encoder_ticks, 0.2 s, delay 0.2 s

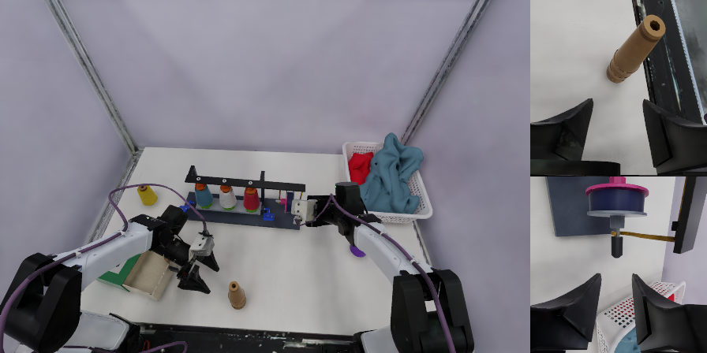R joints 10 87 53 -9 -24 -80, 405 -203 120, 59 50 -63, 74 -3 67, 41. L joints -18 84 47 -51 63 70, 167 106 97, -27 -85 -46, -95 15 28, 67. Camera -73 -54 849, 63 3 -77, 5 -100 0
2160,3038,2648,1945,1779,1137,41,1838,3007,2583,1472,2764,2843,67

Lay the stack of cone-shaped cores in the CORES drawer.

2160,3038,2648,1945,1779,1137,42,1873,3044,2462,1592,2867,3030,68
